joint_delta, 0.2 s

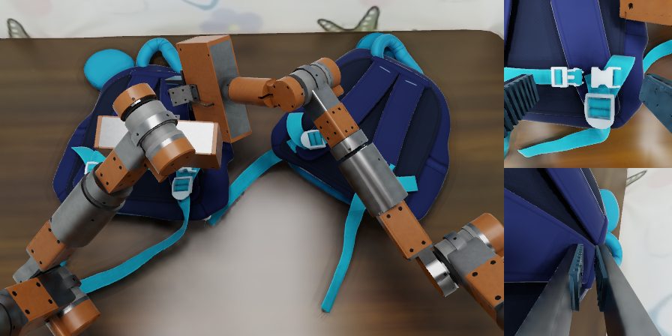R joints 138 -103 -120 -57 34 58 -86, 571 131 73, 43 62 -66, 72 20 66, 10. L joints -113 -104 142 -112 -4 131 -51, 410 124 115, 16 -2 -99, -9 -100 1, 88. Camera 61 9 957, 37 -1 -93, -2 -100 0

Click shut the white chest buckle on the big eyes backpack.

R501499500507501499498499 L497500498494498501503500
